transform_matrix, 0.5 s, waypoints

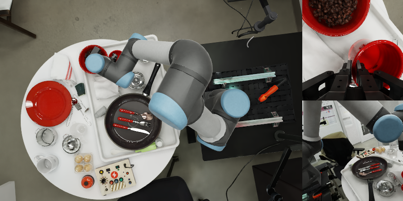R 501 -271 149, -12 -14 -98, -66 -72 18, 7. Camera 354 -11 1371, -2 -5 -100, -99 14 1
matrix: 0.739 -0.664 -0.119 0.501 -0.674 -0.725 -0.141 -0.271 0.008 0.185 -0.983 0.149; gripper: 0.007

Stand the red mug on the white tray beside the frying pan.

matrix: 0.739 -0.664 -0.119 0.501 -0.674 -0.725 -0.140 -0.270 0.007 0.184 -0.983 0.117; gripper: 0.000
